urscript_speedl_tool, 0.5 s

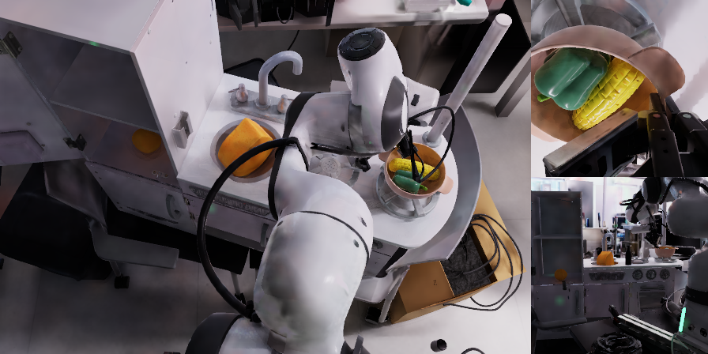R 280 829 484, 42 91 3, -29 10 95, 5. Camera 904, 0 89 45, 100 0 0

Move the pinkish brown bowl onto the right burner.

speedl(in_tool([0.000, -0.002, -0.019, 0.01, 0.00, 0.00]), a=5)
rq_move(202)
